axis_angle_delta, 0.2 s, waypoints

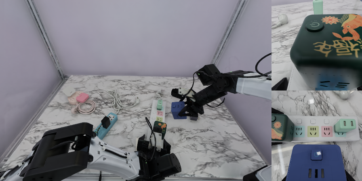R 298 -216 135, 17 54 -82, 97 -22 6, 60. L 213 -94 14, 91 -19 -36, -22 -98 -3, 89. Camera -90 1 575, 76 -1 -65, 0 -100 2

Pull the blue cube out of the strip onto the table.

right position: -2.2 -4.6 -0.4; rotation: -0.95 0.30 0.00 16.7; gripper: 1.9
left position: -1.8 0.0 1.0; rotation: -0.20 -0.03 -0.98 1.4; gripper: 8.9
